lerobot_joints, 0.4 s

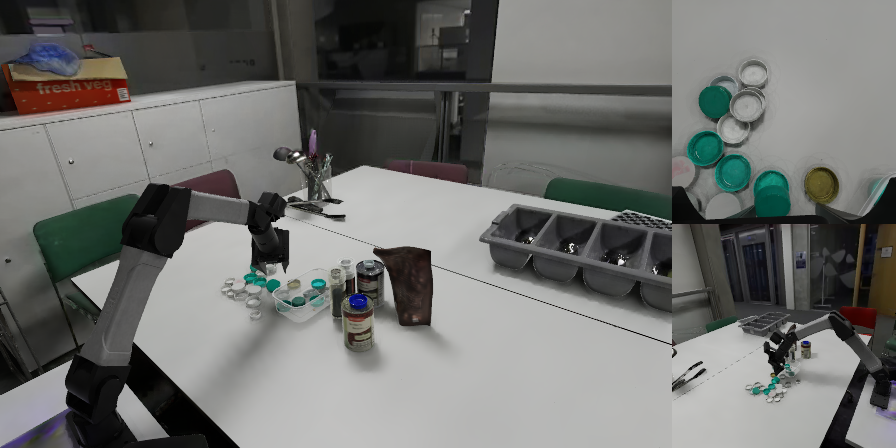R joints 14 131 104 -29 -15 -25, 517 157 66, 45 39 -80, 68 -73 3, 52. Camera -49 -652 640, 65 64 -41, 68 -73 -6
{"j1.pos": 14.1, "j2.pos": 131.1, "j3.pos": 104.2, "j4.pos": -29.5, "j5.pos": -15.3, "j6.pos": -25.3, "grip.pos": 70}

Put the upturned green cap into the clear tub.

{"j1.pos": 15.0, "j2.pos": 132.2, "j3.pos": 103.3, "j4.pos": -28.7, "j5.pos": -15.3, "j6.pos": -26.1, "grip.pos": 70}
